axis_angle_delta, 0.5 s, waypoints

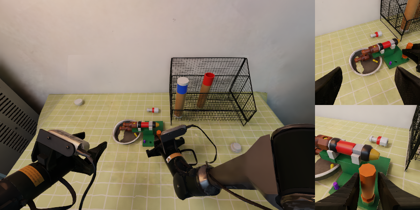R 301 27 72, 86 34 -39, 37 -93 0, 24. L 202 216 209, 82 -30 -49, -38 -92 -6, 70. Camera 20 22 548, 69 2 -73, 1 -100 -2

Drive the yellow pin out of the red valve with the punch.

right position: -0.1 0.1 -0.8; rotation: -0.19 0.81 0.55 1.4; gripper: 0.0
left position: 0.0 0.0 0.0; rotation: 0.21 0.94 -0.29 0.1; gripper: 7.0
